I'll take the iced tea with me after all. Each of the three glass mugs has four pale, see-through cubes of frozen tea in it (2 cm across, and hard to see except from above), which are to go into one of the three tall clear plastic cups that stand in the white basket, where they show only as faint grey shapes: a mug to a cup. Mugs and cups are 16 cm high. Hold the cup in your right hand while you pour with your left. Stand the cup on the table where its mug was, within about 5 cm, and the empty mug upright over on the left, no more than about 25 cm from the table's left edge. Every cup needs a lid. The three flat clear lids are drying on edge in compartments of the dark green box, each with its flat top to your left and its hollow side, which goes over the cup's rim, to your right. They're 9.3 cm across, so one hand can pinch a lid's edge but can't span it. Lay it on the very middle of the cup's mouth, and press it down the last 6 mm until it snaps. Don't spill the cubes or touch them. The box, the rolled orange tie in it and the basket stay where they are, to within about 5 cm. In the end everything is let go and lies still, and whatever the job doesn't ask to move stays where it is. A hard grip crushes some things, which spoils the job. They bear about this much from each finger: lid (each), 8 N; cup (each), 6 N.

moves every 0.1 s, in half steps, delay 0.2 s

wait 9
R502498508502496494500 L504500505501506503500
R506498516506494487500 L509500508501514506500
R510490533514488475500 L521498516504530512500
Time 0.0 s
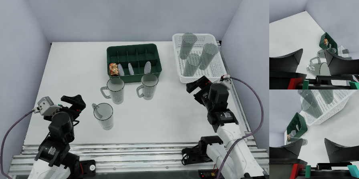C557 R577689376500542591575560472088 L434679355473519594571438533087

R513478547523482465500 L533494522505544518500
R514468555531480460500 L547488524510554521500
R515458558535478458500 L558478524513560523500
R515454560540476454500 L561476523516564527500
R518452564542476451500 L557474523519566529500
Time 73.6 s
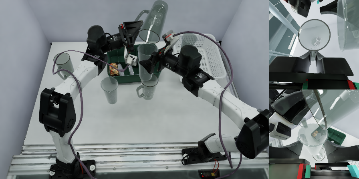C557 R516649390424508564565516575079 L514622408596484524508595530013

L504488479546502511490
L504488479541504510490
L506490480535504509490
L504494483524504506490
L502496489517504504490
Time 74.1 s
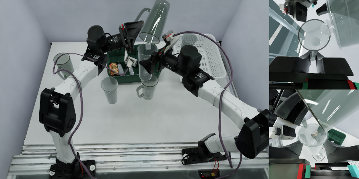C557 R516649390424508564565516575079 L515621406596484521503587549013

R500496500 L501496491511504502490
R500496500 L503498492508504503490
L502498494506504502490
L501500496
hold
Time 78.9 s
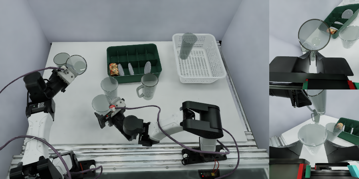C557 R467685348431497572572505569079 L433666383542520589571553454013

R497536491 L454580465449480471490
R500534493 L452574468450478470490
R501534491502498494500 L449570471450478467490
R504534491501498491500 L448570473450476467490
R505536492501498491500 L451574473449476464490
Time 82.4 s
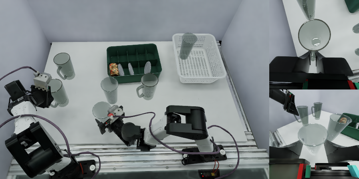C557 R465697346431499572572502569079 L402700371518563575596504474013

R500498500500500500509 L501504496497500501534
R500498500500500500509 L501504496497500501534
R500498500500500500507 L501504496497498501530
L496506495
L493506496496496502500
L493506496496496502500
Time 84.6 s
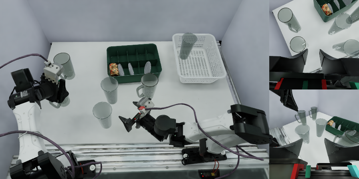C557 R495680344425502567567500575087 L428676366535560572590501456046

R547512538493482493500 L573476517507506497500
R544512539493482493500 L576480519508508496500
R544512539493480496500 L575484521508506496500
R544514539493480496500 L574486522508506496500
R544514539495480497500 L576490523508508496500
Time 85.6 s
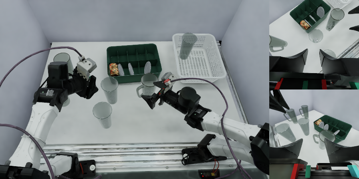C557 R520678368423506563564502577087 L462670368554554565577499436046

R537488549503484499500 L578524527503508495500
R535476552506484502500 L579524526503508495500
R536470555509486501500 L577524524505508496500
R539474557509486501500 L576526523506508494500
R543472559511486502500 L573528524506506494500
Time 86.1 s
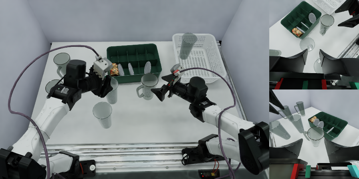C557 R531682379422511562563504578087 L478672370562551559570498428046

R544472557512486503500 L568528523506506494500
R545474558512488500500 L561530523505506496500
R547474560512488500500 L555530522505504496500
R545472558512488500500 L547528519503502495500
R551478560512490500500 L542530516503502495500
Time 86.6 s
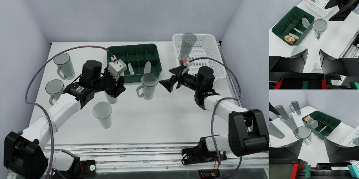C557 R541683391422512561562506578087 L492676372568549554563498422046

R554484560510490499500 L537530513502502497500
R552484556510490499500 L533530512
R555484558508490498500 L529530510501502498500
R557486559507492500500 L527530510
R555492555506492499500 L522528510
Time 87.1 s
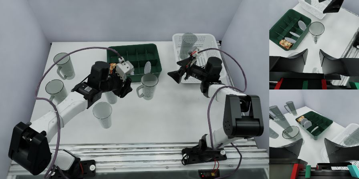C557 R553682404422512561562505579087 L500679374571547552560498420046

R559500556503492499500 L522528507500500500500
R560502554500492500500 L520526506
R560502551500494500500 L519524508500500500500
R562504551 L518520509
R562506551498494499500 L517518511502500501500
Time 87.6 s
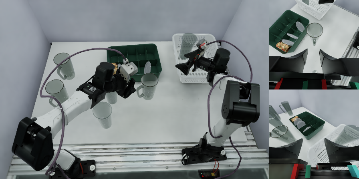C557 R564682416422511561562504579087 L504682374572547550558498418046

R561506550498494499500 L517512511
R564510552497494501500 L516506513
R565514550496494502500 L515500514
R562514548496494502500 L512494515506498499500
R565516547 L512492515507498497500
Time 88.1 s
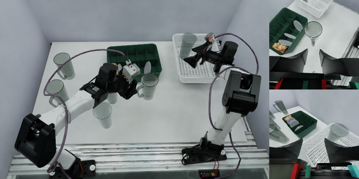C557 R576683427422512562562503578087 L505685374572549548557498418046

R565516547496496502500 L512490515507498497500
R558514543 L510490514507498497500
R556518539 L510490514507498497500
R549516535498496503500 L508492513506498499500
R537512524 L505492511
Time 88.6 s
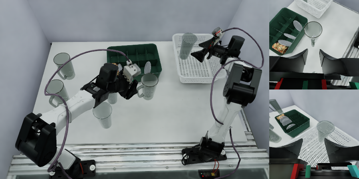C557 R589686439423513562563503577087 L506685374573549549557498418046

R531510518 L503494507
R528508516
R523502513
R521504512501496503500
R518506509
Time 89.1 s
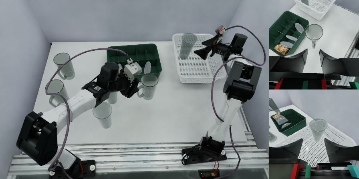C557 R594688445423513563563504577087 L507684376572547551557500418046

R516504508
R517504511502496501500
R516502508
R516502508
R512504508502496501500
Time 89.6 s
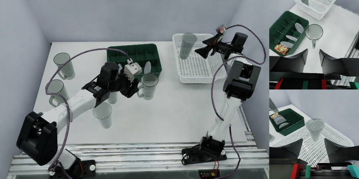C557 R596689447423513563564503577087 L507684376572547551557500418046

R508506510
R506506509
R504504508
R505502503
hold
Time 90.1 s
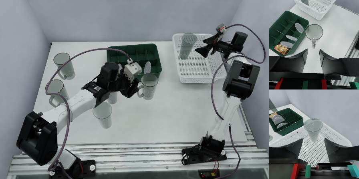C557 R597690450423512563564502577087 L507684376572547551557500418046

hold
hold
hold
R502502497
R502500497
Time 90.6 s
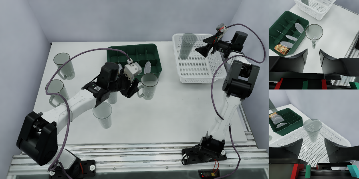C557 R597690450423512563563502578087 L507684376572547551557500418046

hold
R504498498
hold
hold
hold
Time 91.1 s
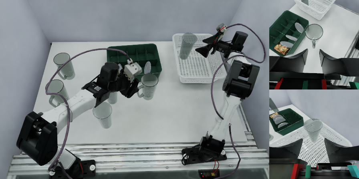C557 R597690450422512561562503578087 L507684376572547550557500418046

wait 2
R491506506 L505508503
R483510511 L510518507498500503500
R470518523 L517534514495500508500
R455524535503502499500 L525544521492498512500
R451528542 L524548525494496513500
R446520546 L521548523494496513500
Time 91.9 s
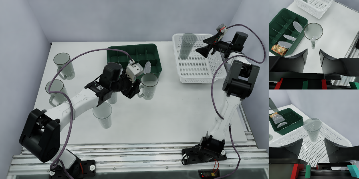C557 R597691451422512561562503578087 L509687377572550549557499418046

R450512544 L516542520495496511500
R462504540504506498500 L514532519497496508500
R468500534504506498500 L511524517499498504500
R473500530503504499500 L510520514
R477500528 L508514513501498503500
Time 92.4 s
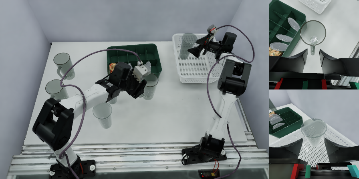C557 R588696456421512560561503579087 L514696380568557546557498418046

R478502526 L510508514
R477502523 L512504515
R473502523 L510506514
R473500523 L508508513
R478498519 L507504512
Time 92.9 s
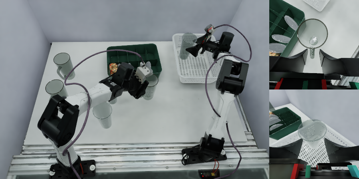C557 R586698458422512561562504579087 L516700381567559545557498418046

R485496516 L506496513
R488492514 L504492512506498499500
R491492513 L502492511
R491492513 L503494509
R491494511 L500496507
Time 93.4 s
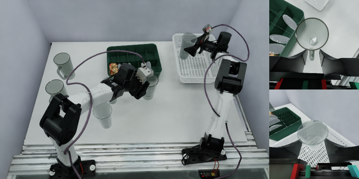C557 R584699460421512561561504579087 L517701382567560544557498418046

R493496507 L501496506
R495500504 L501498506
L501498503
hold
hold
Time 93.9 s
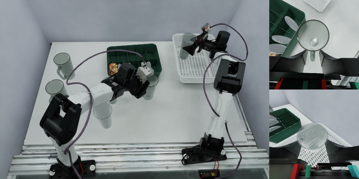C557 R583698461422511562563502578087 L517701383566559546558499418046

hold
hold
R501500498500500500495 L500502500500500500460
R501500498500500500495 L498502499500500500460
R498500499500498500495 L498502499500500500466
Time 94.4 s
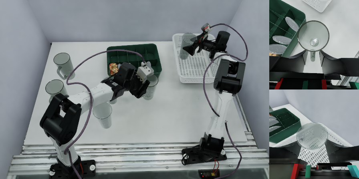C557 R583698461422511562563502578087 L517701383566559546558500418040

R498498499500498500495 L499502497498500499488
R498500499500498500495 L499500497500500500488
R498500499500500500495 L499502497500500500488
hold
hold
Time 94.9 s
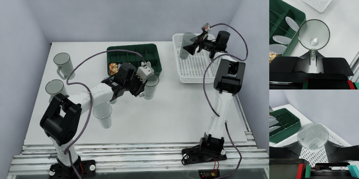C557 R583698461422511562563502578080 L517701383566559547558500419013

hold
R501492498500500500508 L506472506506502494490
R501484498 L513444513512502489490
R501476498 L520416520518502483490
R499474497 L523408523519502482490
R498462492498498499500 L526378526526504479490
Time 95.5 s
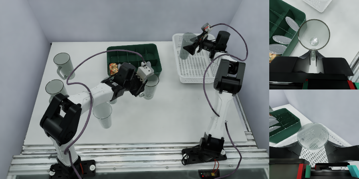C557 R583698461422511562563502578079 L517701383566559547558500419013

R497448486497498498500 L528348530533506476490
R497450486 L530350531534506474490
R497452486 L530352531534504474490
R497452491 L528360530534504474490
R497452493 L528362530534504474490
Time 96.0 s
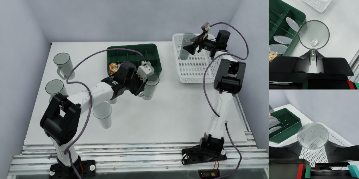C557 R583697461422513562563505578079 L517699383566560546558499419013

R496454495507498497500 L528362530534504474490
R499462497507500497500 L528360530534504474490
R500468493502500497500 L531336533539506470490
R500486493 L526354526535506473490
R499496494 L520380520530506477490
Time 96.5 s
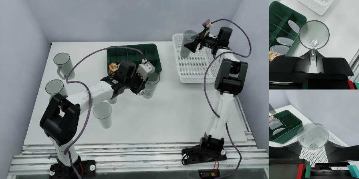C557 R582692460422514561562504578079 L518697384566558547558500418013

R499490483491500499500 L512398518530508484490
R498480467488500497500 L507408519531510489490
R496466455486500496500 L502396523537512491490
R495472463489500495500 L500404522533510490490
R497478457489500495500 L495386526543512490490
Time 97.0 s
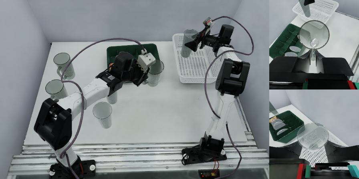C557 R582686457422516560562505578079 L521677387574543552554508416013

R496492452483500496500 L492372531551512488490
R493496445479502496500 L485368541561514487490
R493490438480502494500 L483362548568514485490
R490490436482502495500 L483362551574514482490
R487500436480502494500 L484364549579514482490
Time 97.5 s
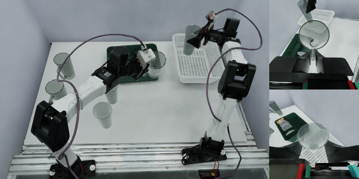C557 R580673448422520559561503579079 L520665389579533552547522415013

R483514439479504496500 L485370548581516482490
R479522441476504496500 L484380547583518483490
R476526439478504497500 L480398545584518486490
R467524440479502498500 L479420546581516489490
R460528440482502498500 L481446547575514494490
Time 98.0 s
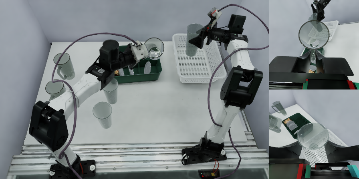C557 R578662437423525559561503579079 L518649397585510552541548422013

R460528445482504498500 L485472548567514496490
R451534444483504501500 L487492549558510500490
R445536445482506502500 L485500548553508499490
R452540457483506503500 L485496541546504499490
R448536463487506506500 L483488537543502497490
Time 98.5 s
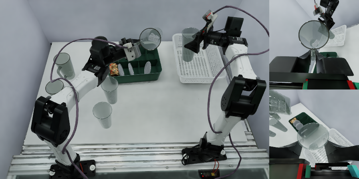C557 R568659423423528557560504580079 L515639403590490541536571439013

R446536469489508505500 L481482536538500496490
R447540472488508507500 L481482536534498496490
R438536474490508508500 L482486538527494496490
R436532477493508510500 L481488540522490495490
R441534480493510510500 L481492540518488495490
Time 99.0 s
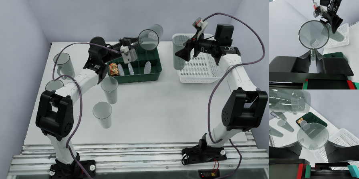C557 R556659412421529555559508580079 L514639406593484533532579448013

R436534482493510510500 L481494540517488497490
R434530483495510511500 L480498542514486497490
R437530487495510511500 L480500542514486497490
R434530488497510512500 L482500538512486496490
R433528489498512513500 L483500537512486496490
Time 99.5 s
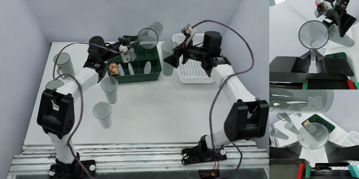C557 R541660403419525554557511581079 L513639407593483532532581450013

R436528492498514513500 L484500535511488498490
R439524491500514514500 L482498534511488498490
R446520498502514516500 L482498534512488496490
R452522500500514514500 L485500531509488497490
R455522499498512513500 L487500523507490497490
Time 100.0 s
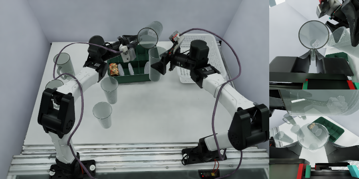C557 R527661396418520553556513582079 L513639408593482532532582452013

R462522499500510512500 L491496513504492498490
R469520499500508512500 L495490504504494498490
R482522505499508509500 L498488499
R484520506497508508500 L499492497
R484518506498508506500 L501496496
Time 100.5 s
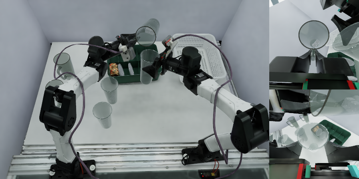C557 R518660391417513554555515582079 L511640412591481536535583456013

R487520506498506506500 L501496496
R491518506498506506500 L501496496
R498518511499506504500 L501496496
R496514509499506504500 L501496496
R496512509499506504500 L501498496
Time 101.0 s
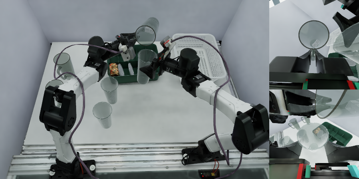C557 R515658390416510554554515583079 L511639413591480537536583457013

R493510510499506504500 L501498496
R495514511499506504500 L499498497
R496518514498506503500
R497520515498506503500
R499522516496506502500
